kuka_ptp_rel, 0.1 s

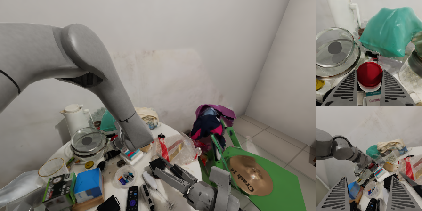R joints -102 -16 6 -143 42 -27 29, 347 -10 183, 67 73 -13, 54 -59 -61, 119. L joints -63 -3 156 -112 152 -62 32, 585 264 100, 56 52 -65, 68 -73 -1, 70. Base. Camera 42 23 642, 87 0 -50, 0 -100 -1

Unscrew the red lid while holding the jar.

R: GRIP(118.9)
L: PTP_REL {A1 -0.65, A2 0.08, A3 -0.26, A4 -0.70, A5 -0.22, A6 -0.13, A7 0.16}
L: GRIP(63.1)
